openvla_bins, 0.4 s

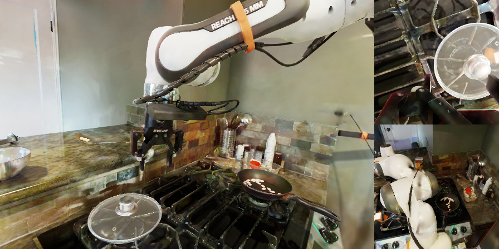R -84 114 508, -10 98 17, -85 1 -53, 75. Camera 425, 8 -98 -19

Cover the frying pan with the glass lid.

99 133 118 128 127 128 215
